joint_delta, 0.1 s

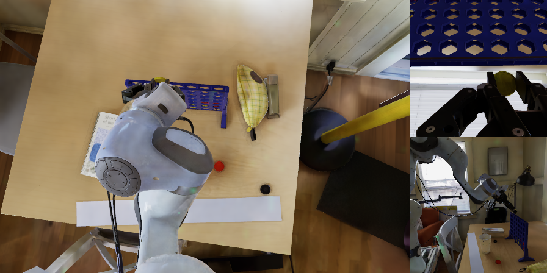R joints 49 13 -42 -126 -51 174 69, 665 135 277, 66 -9 -75, 13 99 0, 30. Camera 420 41 968, 16 -1 -99, -6 -100 0

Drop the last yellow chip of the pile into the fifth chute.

R502508495498489510515470
